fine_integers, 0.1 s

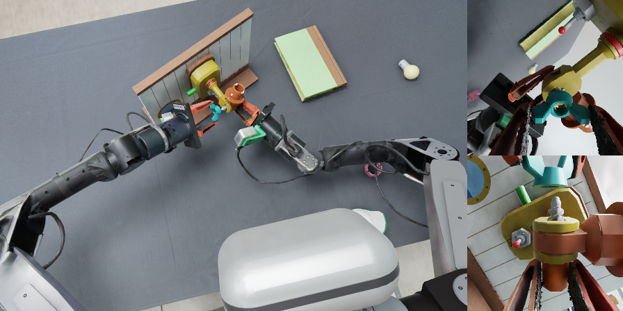R 520 -36 174, 81 58 9, 18 -39 91, 17. L 495 35 208, 37 -83 -42, 77 2 64, 43. Camera 164 69 1029, 26 -7 -96, -25 -97 0
52033,-3641,17433,12107,14599,20020,1749,49514,3503,20803,16528,11457,-2316,4273

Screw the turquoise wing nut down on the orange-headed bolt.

52047,-3667,17427,12101,14596,20013,0,49410,3153,20896,16562,11364,-2374,2206
